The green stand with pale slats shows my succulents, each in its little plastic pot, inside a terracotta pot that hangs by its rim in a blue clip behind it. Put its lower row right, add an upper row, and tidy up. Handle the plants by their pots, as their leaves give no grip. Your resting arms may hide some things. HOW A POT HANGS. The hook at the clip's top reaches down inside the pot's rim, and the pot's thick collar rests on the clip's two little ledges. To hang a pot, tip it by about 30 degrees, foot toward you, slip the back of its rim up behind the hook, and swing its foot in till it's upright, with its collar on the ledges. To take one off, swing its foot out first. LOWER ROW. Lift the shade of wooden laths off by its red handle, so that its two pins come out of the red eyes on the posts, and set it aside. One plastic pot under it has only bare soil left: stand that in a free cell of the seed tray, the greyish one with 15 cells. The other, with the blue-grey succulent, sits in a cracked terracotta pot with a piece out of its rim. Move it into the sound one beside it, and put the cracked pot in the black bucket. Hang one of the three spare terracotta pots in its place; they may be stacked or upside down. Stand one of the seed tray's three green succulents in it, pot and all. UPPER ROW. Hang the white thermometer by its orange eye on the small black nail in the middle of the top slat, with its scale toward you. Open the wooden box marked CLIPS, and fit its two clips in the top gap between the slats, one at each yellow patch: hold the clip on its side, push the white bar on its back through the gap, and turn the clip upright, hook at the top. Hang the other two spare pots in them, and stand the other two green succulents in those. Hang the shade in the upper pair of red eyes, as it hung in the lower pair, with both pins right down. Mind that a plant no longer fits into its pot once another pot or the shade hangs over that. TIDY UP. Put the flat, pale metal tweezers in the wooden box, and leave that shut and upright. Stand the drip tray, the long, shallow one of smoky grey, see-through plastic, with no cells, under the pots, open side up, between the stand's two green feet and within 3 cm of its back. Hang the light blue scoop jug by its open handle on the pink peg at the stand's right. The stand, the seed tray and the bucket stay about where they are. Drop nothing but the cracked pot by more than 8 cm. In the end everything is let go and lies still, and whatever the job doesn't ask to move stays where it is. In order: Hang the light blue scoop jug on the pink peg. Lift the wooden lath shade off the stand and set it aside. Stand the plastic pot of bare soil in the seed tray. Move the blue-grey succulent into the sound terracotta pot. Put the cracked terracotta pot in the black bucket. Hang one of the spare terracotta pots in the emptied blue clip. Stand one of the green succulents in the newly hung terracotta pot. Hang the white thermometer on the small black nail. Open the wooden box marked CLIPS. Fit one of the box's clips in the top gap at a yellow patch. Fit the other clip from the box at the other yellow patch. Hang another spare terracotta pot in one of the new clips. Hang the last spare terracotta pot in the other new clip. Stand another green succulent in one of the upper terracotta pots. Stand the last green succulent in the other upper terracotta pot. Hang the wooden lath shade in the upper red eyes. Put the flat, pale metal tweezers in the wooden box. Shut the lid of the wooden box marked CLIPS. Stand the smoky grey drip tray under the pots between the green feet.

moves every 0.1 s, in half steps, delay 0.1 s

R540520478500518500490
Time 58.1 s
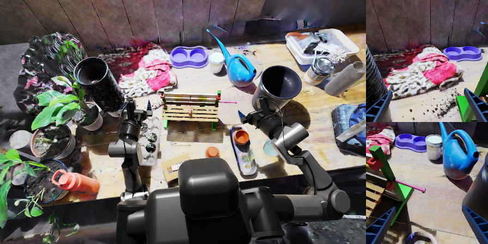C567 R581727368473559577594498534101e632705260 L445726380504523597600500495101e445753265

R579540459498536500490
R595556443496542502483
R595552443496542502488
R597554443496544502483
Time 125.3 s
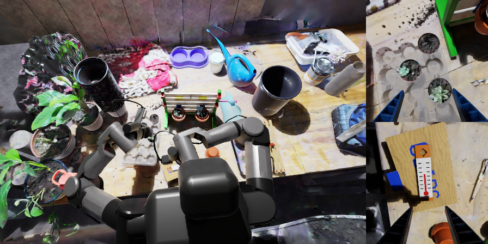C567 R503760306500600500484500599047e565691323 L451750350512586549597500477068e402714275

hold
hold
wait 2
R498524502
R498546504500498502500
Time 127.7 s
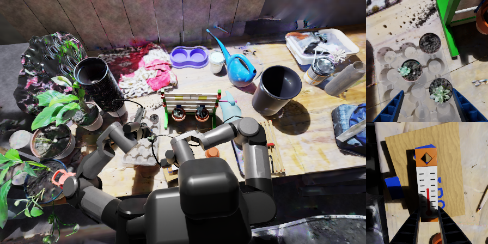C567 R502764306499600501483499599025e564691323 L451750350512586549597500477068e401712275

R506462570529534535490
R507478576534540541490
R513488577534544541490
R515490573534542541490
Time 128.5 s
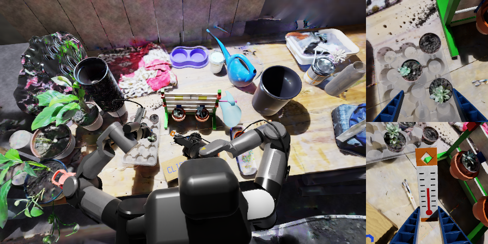C567 R504752339463572559551463578025e589697318 L451750350512586549597500477068e401712275

R516498569530542539490
R512500567530542539490
R512498571532544539490
R512498571532542541490
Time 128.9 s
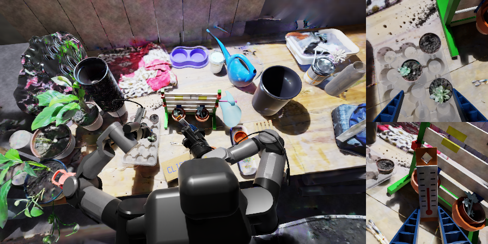C567 R506749353467547582579466551025e590709314 L451750350512586549597500477068e401712275

R512498571532542541490
R513498573532544539490
R511496573532544539490e432578464
R511490575534544541490e420574459
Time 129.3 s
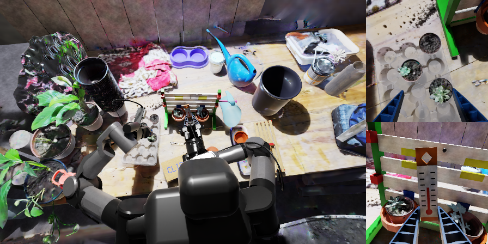C567 R509746370489513598599489513025e580724310 L451750350512586549597500477068e401712275

R510502541518526524490
R501506512505508506490
hold
hold
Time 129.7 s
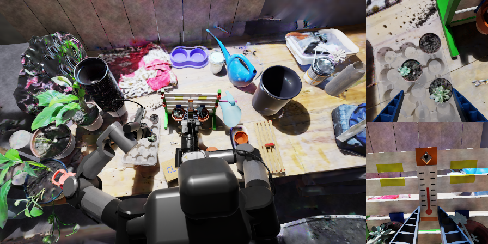C567 R511746378503501600600502497025e571732305 L451750350512586549597500477068e401712275

hold
hold
R499498510
R498498522
R500498526
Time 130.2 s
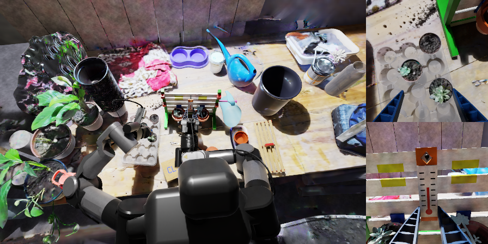C567 R510746378503501600600502497025e571732305 L451750350512586549597500477068e401712275

R502498524e501508494
R502500522e501512490
R502506522
R501508514
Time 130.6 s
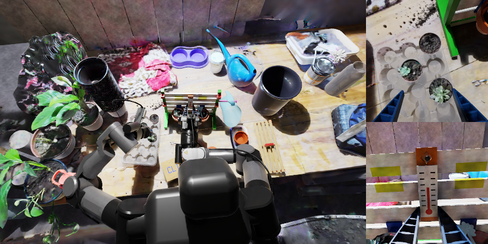C567 R510746383503501600600503497025e571733305 L451750350512586549597500477068e401712275

R501508508
R500504504
hold
hold
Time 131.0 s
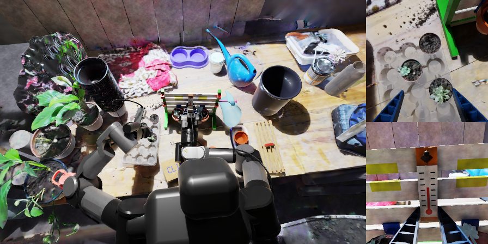C567 R510747385503501600600503497025e570733305 L451750350512586549597500477068e401712275

hold
R500500500500500498522
R500500500500500498522
R500500500500500500518
hold
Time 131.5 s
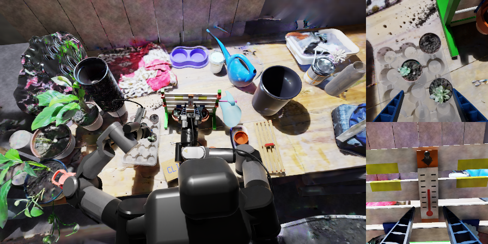C567 R510747385503501600600502497044e570733305 L451750350512586549597500477068e401712275

hold
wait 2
R499500468
R498500436
R497512422482492500500
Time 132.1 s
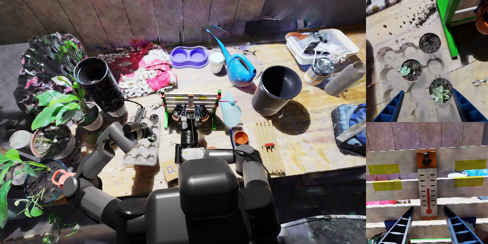C567 R511747381503501600600502497045e571734304 L451750350512586549597500477068e401712275

R499520422464486499500e539526466
R506522435448482499500e551520469
R509534443436480500500
R511522449436478502500
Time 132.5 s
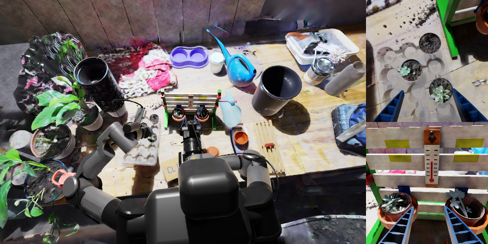C567 R510752366493531595600500508045e578737300 L451750350512586549597500477068e401712275

R511516447436476504500
R513508441438476508500
R514504436439476512500e541478504
R517494422442474519500
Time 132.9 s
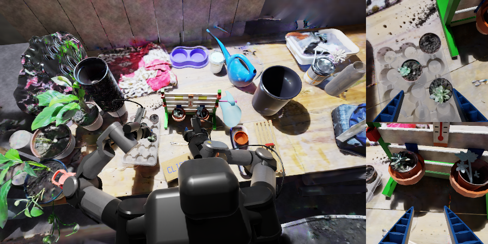C567 R511758355478567571597508523045e585733301 L451750350512586549597500477068e401712275

R520484414444474527500
R521480404447476533500
R523478402447478535500e588476456
R523478398445478537500e584478448
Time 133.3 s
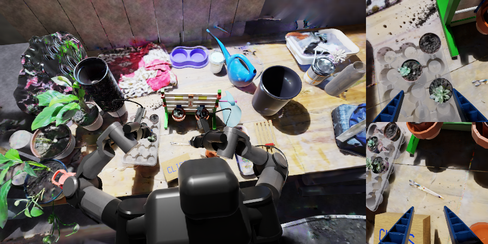C567 R513756335453583530587536534045e597731297 L451750350512586549597500477068e401712275

R527480401447478533500
R517492396447478537500
R509502395447480541500
R491534404457490540500
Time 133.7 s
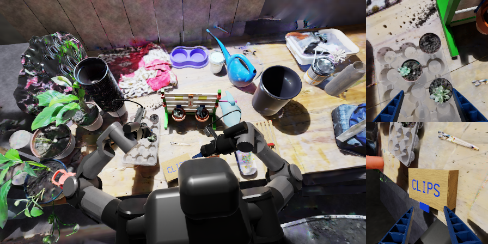C567 R516752309428568483563573527045e609731283 L451750350512586549597500477068e401712275

R472560416467500539500
R458582432477508536489
R451592448487514531489
R469558471493510517493
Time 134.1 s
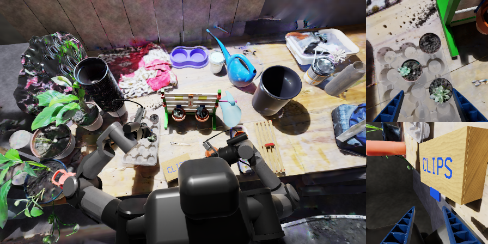C567 R510764295413542473540591514039e607742263 L451750350512586549597500477068e401712275

R491520487494504505500
hold
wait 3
R482508496
R461516491
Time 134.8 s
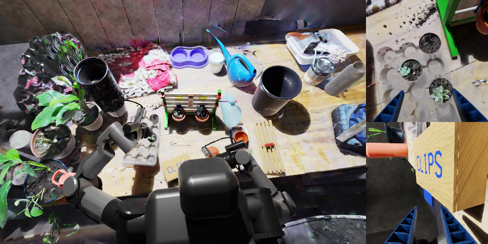C567 R507769292411537474536593510035e603745256 L451750350512586549597500477068e401712275

R452518484498500500500
R453516486
R471476495498500496500
R488438501497500494500
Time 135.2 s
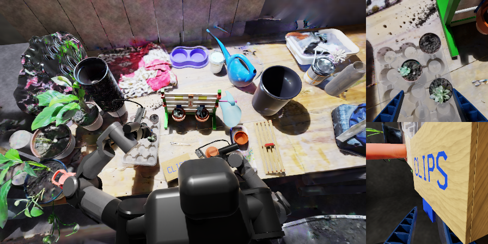C567 R498771290411537474536593508035e599747257 L451750350512586549597500477068e401712275

R495422514499500492500
R494426525497500492500
R487430537499500492500
R484434544499500492500
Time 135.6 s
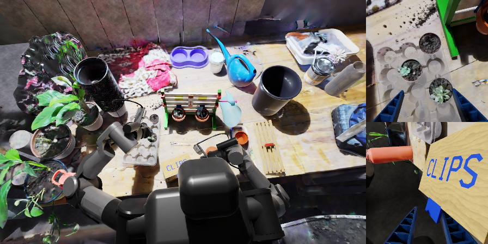C567 R496757293413541474541591504035e599746266 L451750350512586549597500477068e401712275

R481440554499498492500
R479446560497500492500
R474456567497500492500
R472466569497500492500
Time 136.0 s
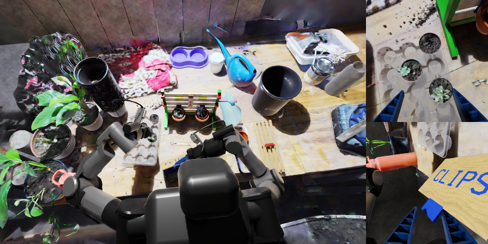C567 R493746303415545473547588501035e594742283 L451750350512586549597500477068e401712275

R470478573497500492500
R470486573495500490500
R489476555497500492500
R507460535
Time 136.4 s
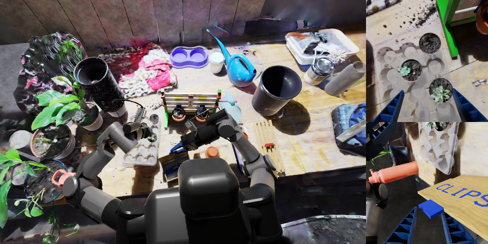C567 R488742317418549471552586498035e587736297 L451750350512586549597500477068e401712275

R526448524
R534442519
R523464512
R509488505
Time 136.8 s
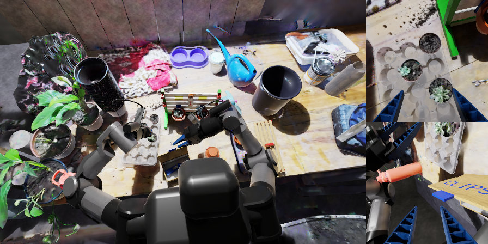C567 R492733322418549471552585497035e587731302 L451750350512586549597500477068e401712275

hold
hold
R498514482
R495526464502500502500
R489538465
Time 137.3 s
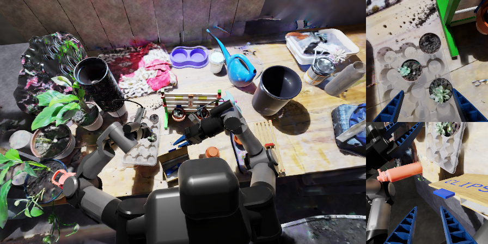C567 R492732321418550472552585498035e588731302 L451750350512586549597500477068e401712275

R484542473
R479540488
R478536498
R481522512
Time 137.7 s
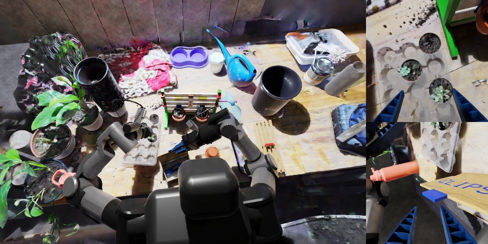C567 R490740316418549472552586499035e588736297 L451750350512586549597500477068e401712275

R486510519496500498500
R488502527
R488500525498500498500
R491500513
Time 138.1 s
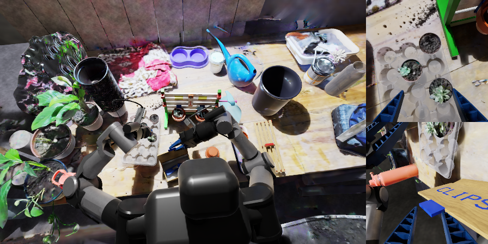C567 R487743320418550472552585497035e585735299 L451750350512586549597500477068e401712275

R496500502
R512478499
R526456500
R535444505
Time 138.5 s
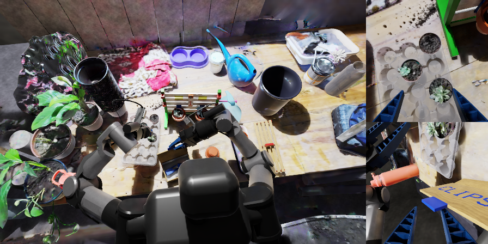C567 R487742321418550471553585496035e584734301 L451750350512586549597500477068e401712275

R535446505504500502500
R520468504
R506490503
hold
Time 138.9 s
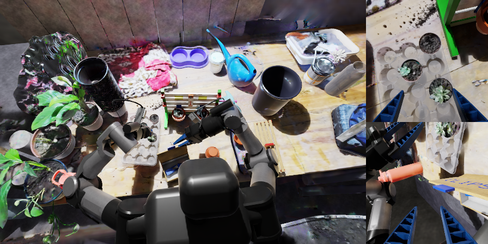C567 R492732322418549472552585498035e588730303 L451750350512586549597500477068e401712275

hold
R499470486486514473500
R495438470473528448500
R491428465476532440500
R491438465478532438500e465356577
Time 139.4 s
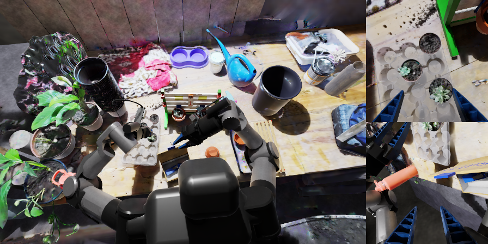C567 R492725318427563474568569476035e586720310 L451750350512586549597500477068e401712275

R493470465482536439500e465364557
R495502468487542441500
R495558470494540452500
R491598473503538464500e483474508
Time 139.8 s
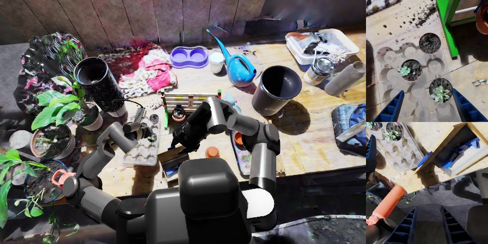C567 R491722311452585481578532446035e578699321 L451750350512586549597500477068e401712275

R495622472505536469500e488492503
R502624478507534471500
R500624476508534473500
R497622472506532473500
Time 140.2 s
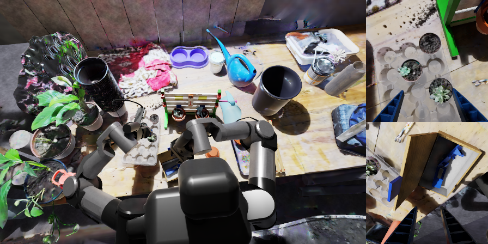C567 R490745307468595496564518425035e573698321 L451750350512586549597500477068e401712275

R499624470506532473500
R499624472506534473500e431526494
R500576480503518484500e457510496
R501524494501502494500
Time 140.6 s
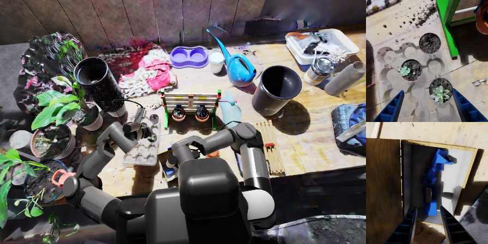C567 R490767303484599505547512413035e563704321 L451750350512586549597500477068e401712275

hold
hold
hold
R494524501501496508500
R492548503502494518500
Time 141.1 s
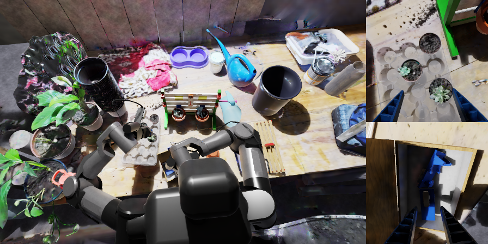C567 R489770303485599506547513413035e562704320 L451750350512586549597500477068e401712275

R500550500499498512500
R504538498
R496528500
R496528500
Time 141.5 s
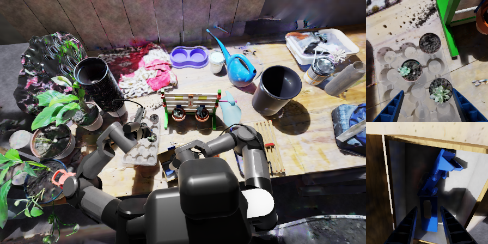C567 R488777303478597506547516413035e566709319 L451750350512586549597500477068e401712275

R496518498498498500465
R500508496498498500465
R500502496500500500473
R500502496500500500474
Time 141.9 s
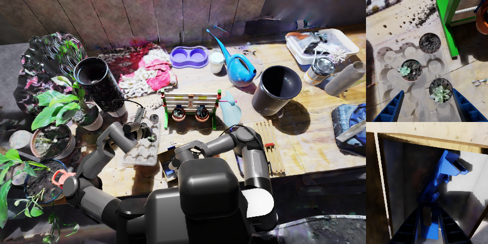C567 R488781304478597506548516414028e566711319 L451750350512586549597500477068e401712275

R500502496498500500474
hold
hold
hold
